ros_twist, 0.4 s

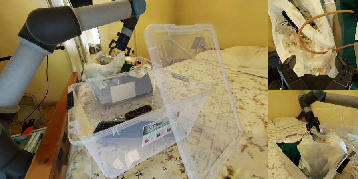R 512 455 315, -52 4 -86, 85 -5 -52, 85. Camera 395 -363 467, 24 86 -46, 95 -30 -8

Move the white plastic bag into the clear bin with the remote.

twist: {linear: {x: -0.002, y: 0.000, z: -0.007}, angular: {x: 0.00, y: 0.00, z: 0.00}}
gripper: {position: 0.085}
